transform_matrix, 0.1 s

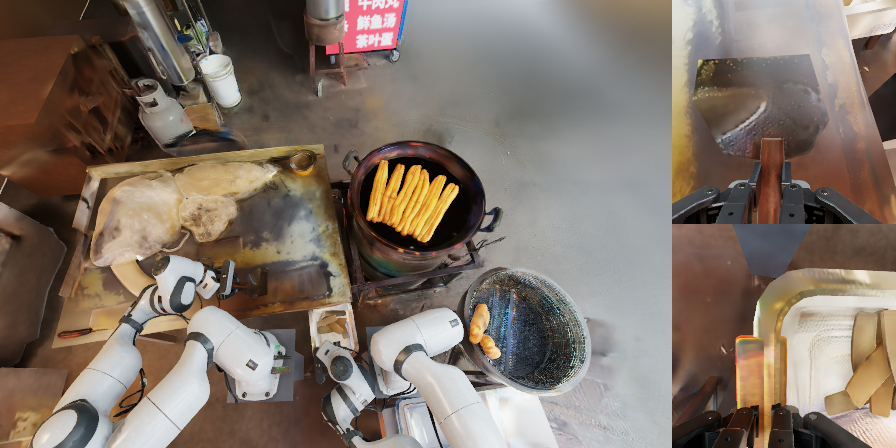R -21 -43 25, 13 2 -99, 98 12 13, 12. L 249 358 169, 5 -41 -91, -100 3 -7, 20. Camera -80 -31 1335, 46 -1 -89, -3 -100 0
right matrix: -0.123 0.984 0.131 -0.021 0.992 0.122 0.018 -0.043 0.002 0.132 -0.991 0.025; gripper: 0.012
left matrix: -0.052 -0.997 0.048 0.249 -0.910 0.027 -0.414 0.358 0.412 -0.065 -0.909 0.169; gripper: 0.020

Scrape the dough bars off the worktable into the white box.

right matrix: -0.124 0.984 0.129 -0.021 0.992 0.122 0.019 -0.043 0.002 0.130 -0.991 0.025; gripper: 0.000
left matrix: -0.034 -0.995 0.090 0.264 -0.888 -0.011 -0.461 0.359 0.459 -0.095 -0.883 0.162; gripper: 0.000
